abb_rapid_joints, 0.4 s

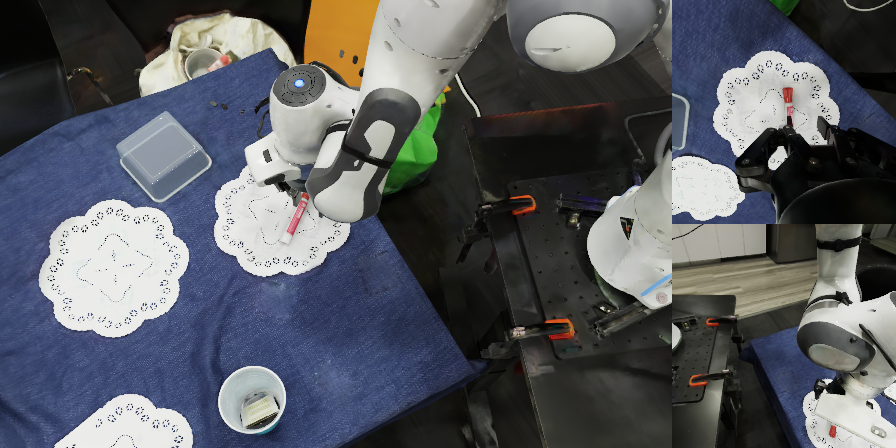R joints -19 38 -3 -128 5 166 -83, 481 -198 54, 0 -1 -100, -83 55 0, 45. Camera 515 322 1090, -6 -42 -91, -99 15 0
MoveAbsJ [-19.0,37.8,-2.7,-128.0,4.7,165.7,-83.4], vmax, fine, tool0;
g_MoveTo 45.4;

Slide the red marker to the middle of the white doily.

MoveAbsJ [-20.0,39.4,-1.4,-123.8,2.1,163.1,-85.7], vmax, fine, tool0;
g_MoveTo 45.2;
